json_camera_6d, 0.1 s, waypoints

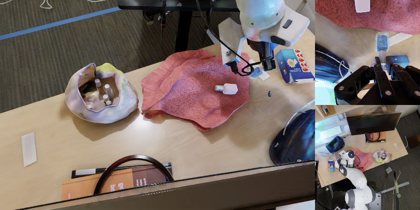R 329 -121 624, 48 38 79, 3 -91 42, 17. Camera 607, 1 -45 -89
{"arm": {"position": [0.329, -0.121, 0.624], "rotation": [-0.879, 0.171, 0.444, 0.034, -0.908, 0.417], "gripper": 0.017}}

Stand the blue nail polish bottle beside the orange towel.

{"arm": {"position": [0.339, -0.104, 0.646], "rotation": [-0.718, 0.276, 0.639, 0.056, -0.892, 0.448], "gripper": 0.000}}
